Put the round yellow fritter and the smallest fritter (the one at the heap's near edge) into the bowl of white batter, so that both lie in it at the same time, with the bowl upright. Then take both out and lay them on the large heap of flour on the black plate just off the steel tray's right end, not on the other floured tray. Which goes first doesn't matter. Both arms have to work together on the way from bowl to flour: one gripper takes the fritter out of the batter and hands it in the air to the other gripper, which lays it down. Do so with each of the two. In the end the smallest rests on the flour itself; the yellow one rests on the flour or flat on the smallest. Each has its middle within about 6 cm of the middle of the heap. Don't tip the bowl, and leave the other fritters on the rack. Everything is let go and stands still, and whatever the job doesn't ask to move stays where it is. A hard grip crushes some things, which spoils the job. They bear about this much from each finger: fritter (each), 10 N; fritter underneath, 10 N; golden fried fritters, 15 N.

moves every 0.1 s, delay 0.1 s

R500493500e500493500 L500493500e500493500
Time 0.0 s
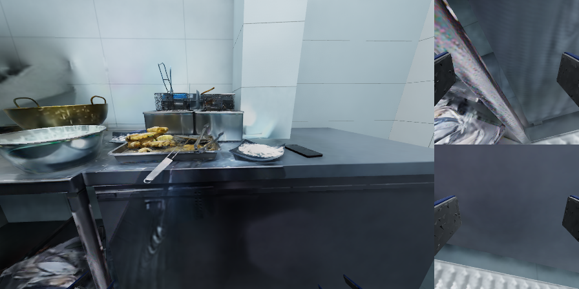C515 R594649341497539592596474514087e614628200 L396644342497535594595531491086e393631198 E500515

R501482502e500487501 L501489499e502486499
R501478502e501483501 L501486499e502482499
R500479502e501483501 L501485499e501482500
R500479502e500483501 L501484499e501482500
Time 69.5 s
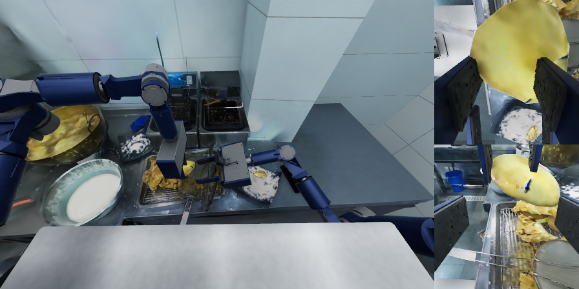C550 R484619319405531495495500600073e599624272 L472617318501600499500501600039e401538312 E500550

R473507497499501500495
R478505497500501500495
R485503499500500500495
R489502499500500500495
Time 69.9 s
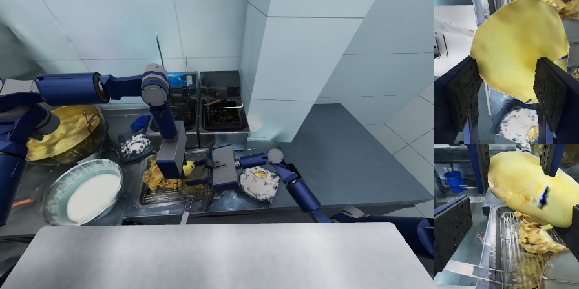C550 R475621317405531495496501600066e593624272 L472617318501600499500501600039e401538312 E500550

R492502499500500500495
R496501500500500500495
R499500500500500500495
hold
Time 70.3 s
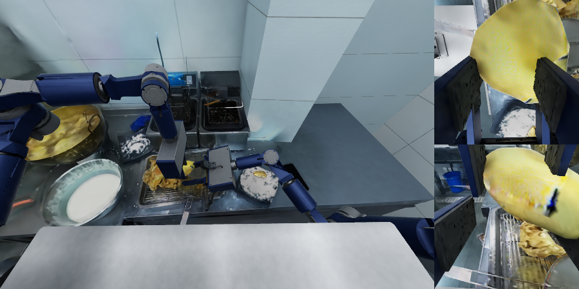C550 R472622317405531496496501600060e591624271 L472617318501600499500501600039e401538312 E500550

hold
hold
R500500500500500500495
R500500500500500500495
R500499500500500500495
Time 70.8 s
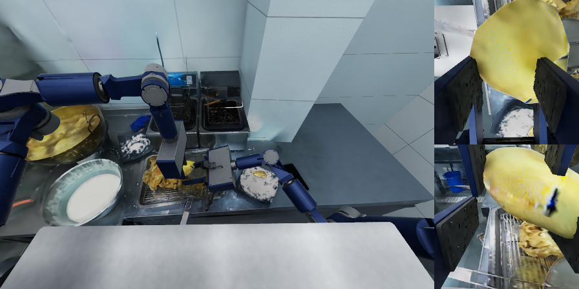C550 R472622317405531496496501600055e591624271 L472617318501600499500501600039e401538312 E500550

R500500500500500500495
R500500500500500500495
R500499500500500500495
R500500500500500500495
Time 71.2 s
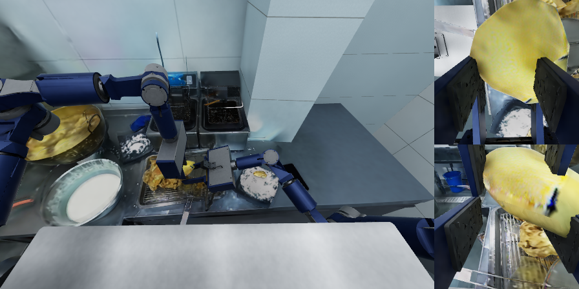C550 R472622317405531496496501600048e591624271 L472617318501600499500501600039e401538312 E500550

R500500500500500500495
R500500500500500500495
R500500500500500500495
R500499500500500500495
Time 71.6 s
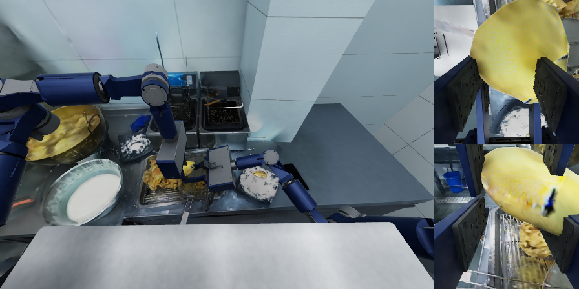C550 R472622318405531496496501600042e591624271 L472617317501600499500501600039e401538312 E500550

R500499500500500500495
R500500500500500500495
R500500500500500500495
R500500500500500500495
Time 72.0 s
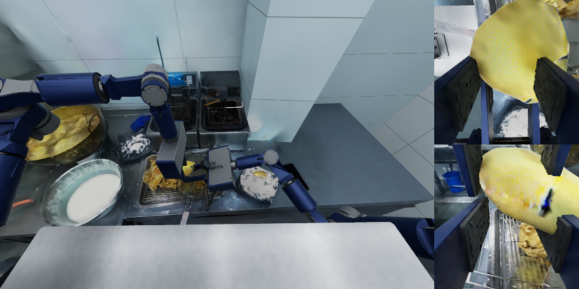C550 R472622318405531496496501600036e591624271 L472617317501600499500501600039e401538312 E500550

hold
hold
R500499500500500500508
hold
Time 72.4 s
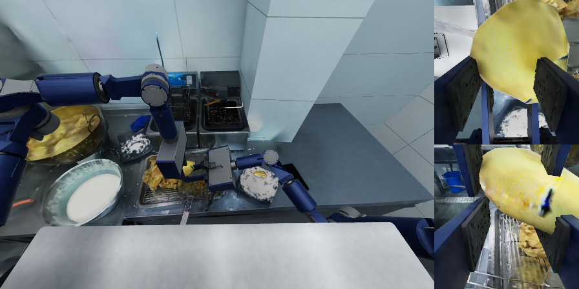C550 R472622318405531496496501600036e591624271 L472617317501600499500501600039e401538312 E500550

hold
hold
hold
L500500500500500500518
L500500500500500500518
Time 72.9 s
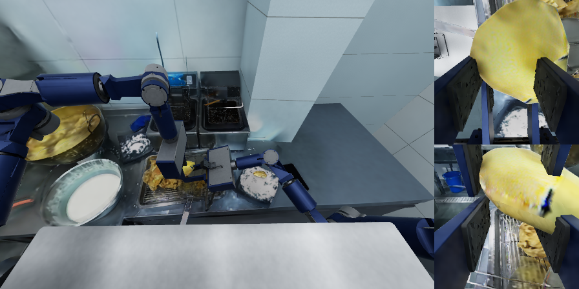C550 R472622318405531496496501600036e591624271 L472617317501600499500501600045e401538312 E500550

L501499500500500500506
L500500499
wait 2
R506500500 L499495500
R512500500 L497491500
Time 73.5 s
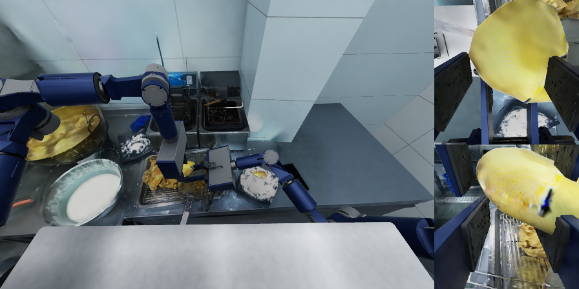C550 R473622317405531496496501600036e592624271 L472617317500600499500501600057e401538312 E500550

R526501500 L490484500
R539501501 L484479500
R550504503 L478481500
R557505503 L474484500
